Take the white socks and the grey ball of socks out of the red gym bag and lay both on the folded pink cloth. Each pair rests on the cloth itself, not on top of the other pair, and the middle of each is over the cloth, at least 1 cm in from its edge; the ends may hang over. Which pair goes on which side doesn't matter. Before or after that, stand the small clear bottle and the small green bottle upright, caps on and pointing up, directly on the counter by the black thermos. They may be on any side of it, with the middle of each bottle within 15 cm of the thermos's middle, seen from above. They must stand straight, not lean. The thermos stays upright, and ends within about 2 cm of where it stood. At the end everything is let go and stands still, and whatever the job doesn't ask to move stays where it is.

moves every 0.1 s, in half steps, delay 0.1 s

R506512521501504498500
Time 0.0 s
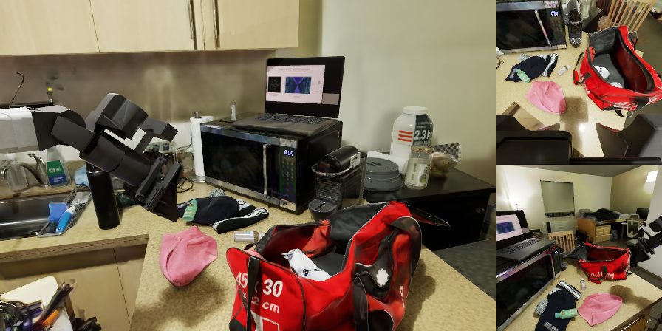C520 R455574389555572543564498423073

R511524543503510497500
R515544558503516497500
R514572562499520502500
R513586550493522506500
R512592546491524506500
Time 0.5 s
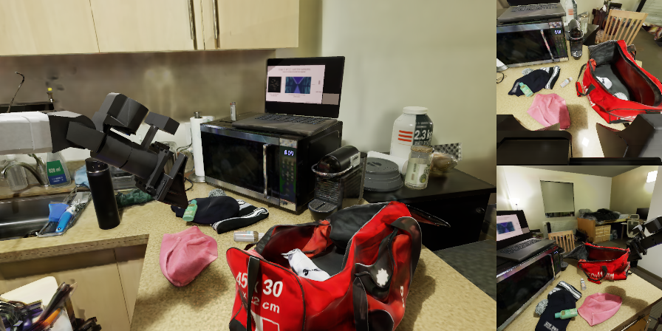C520 R459575403562563546559501420073

R515590550495526503500
R516588554495526503500
R514592552495526503500
R516590552494526502500
R519580555498526499500
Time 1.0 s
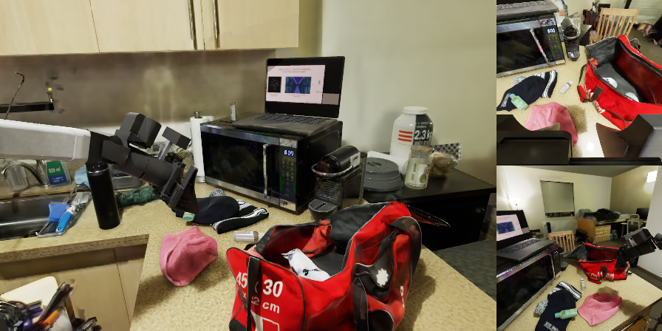C520 R463585416568561541550502413073

R519572557498526499500
R523564562501526496500
R523556564502526493500
R523558564502524493500
R523562562501524496500
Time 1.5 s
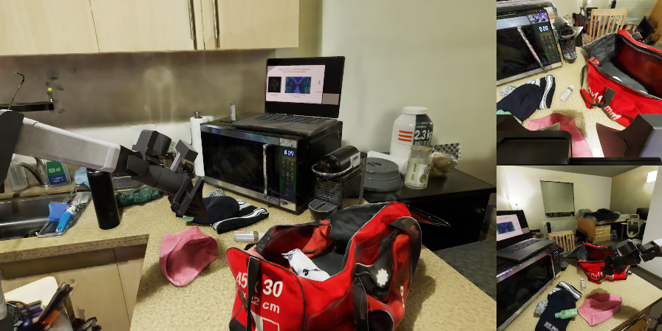C520 R467596430575557533538503408073

R523564562501524496500
R523566562503524495500
R523568564502524493500
R521568563500524494500
R522572560500522494500
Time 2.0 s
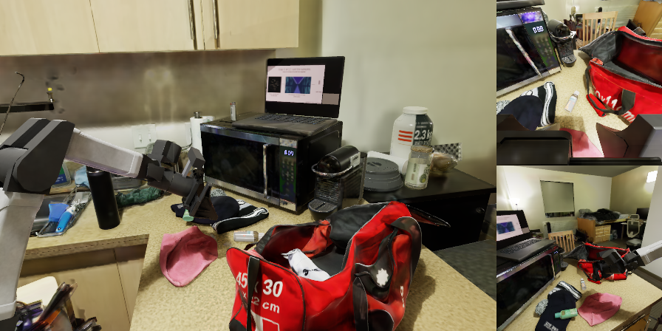C520 R472604445581553525526506404073

R522574558500522494500
R522576554501522496500
R521580542499518496500
R518578528497514497500
R515574519494512500500
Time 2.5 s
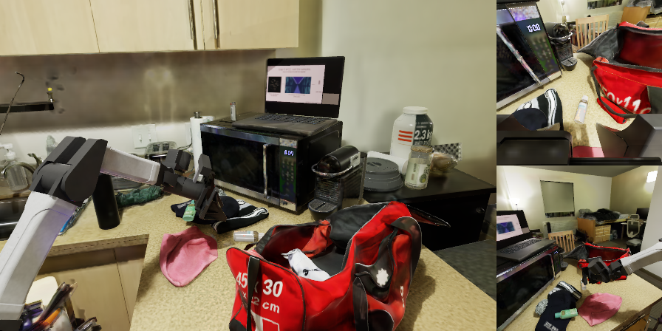C520 R479614459586547517514510402073

R513566517494510500500
R504554509494506500500
R504556499492504500500
R503558495492502502500
R505560497492502502500
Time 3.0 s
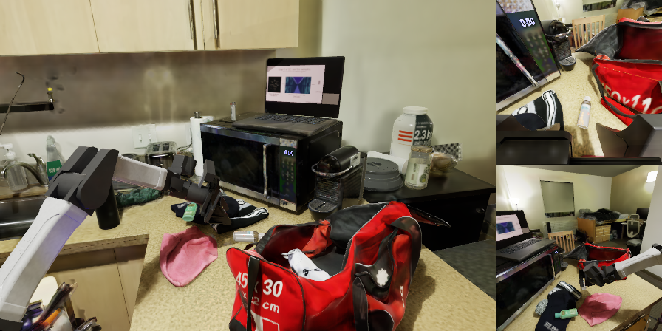C520 R481618462588546515511511401073

R507560494490502503500
R507558494492502502500
R507558494492500502500
R507556494492500502500
R506554490490500503500
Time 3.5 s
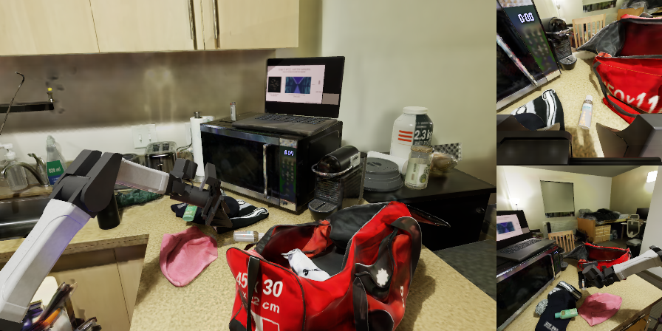C520 R482621464588545515511512401073

R505552488489500505500
R503548489490500503500
R503546489490500503500
R503548487489500505500
R503548487489500505500
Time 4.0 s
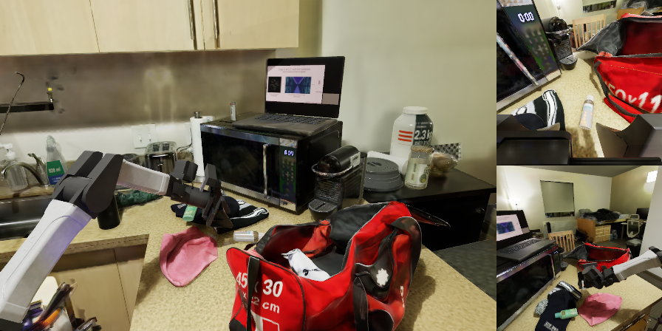C520 R482622464588545516511513401073

R503542487490500503500
R503528489492500502500
R500512494
R499504496
R498504499
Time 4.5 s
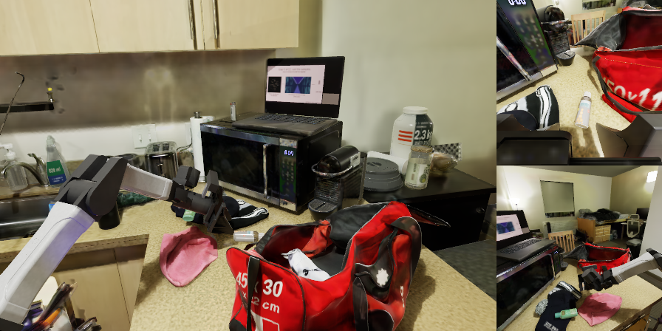C520 R483627463587547514511509401073

R498504499
R498504499
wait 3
R520506497499502504500
R539508492500504508500
R555512496504506509500
R556510500508506506500
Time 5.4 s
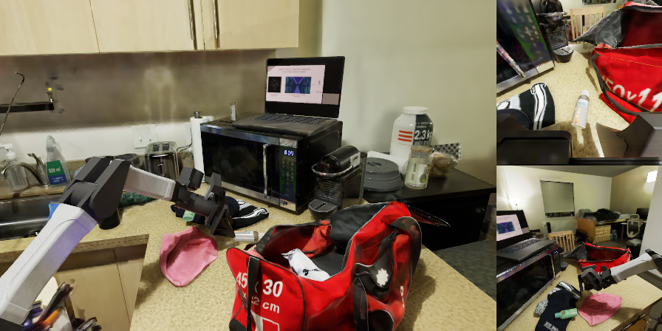C520 R487631460586551510509504400073

R545508505510504506500
R528506511508502506500
R516508514509500504500
R510504516511500501500
R508504514510500499500
